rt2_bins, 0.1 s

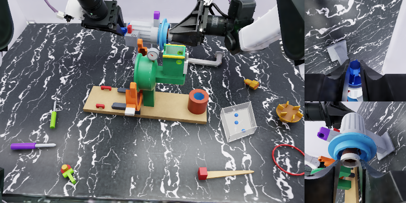R 508 -32 112, 16 99 0, 48 -8 -87, 35. L 528 141 107, 50 -8 -86, 85 -12 51, 19. Camera -104 -8 483, 67 5 -74, 6 -100 -2

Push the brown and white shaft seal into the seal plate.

0 128 128 127 128 128 128 255 128 128 128 128 128 128 255
